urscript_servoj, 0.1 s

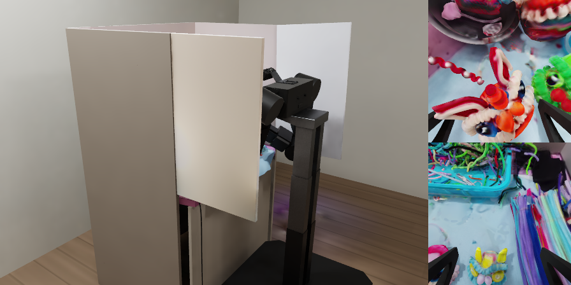R joints -12 15 21 -116 -5 -25 76, 440 -186 134, 74 0 -67, 0 -100 0, 98. L joints 21 10 -25 75 -24 71 -74, 473 138 34, 47 47 -75, 72 -70 1, 99. Camera -660 1460 798, 55 -76 -34, -81 -58 0
servoj([-0.2020, 0.2595, 0.3660, -2.0213, -0.0863, -0.4299, 1.3195]) # right
rq_move(4) # right
servoj([0.3688, 0.1752, -0.4284, 1.3109, -0.4205, 1.2373, -1.2889]) # left
rq_move(3) # left

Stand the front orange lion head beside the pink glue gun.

rq_move(0) # right
servoj([0.3740, 0.1686, -0.4200, 1.2813, -0.3539, 1.2386, -1.2542]) # left
rq_move(16) # left
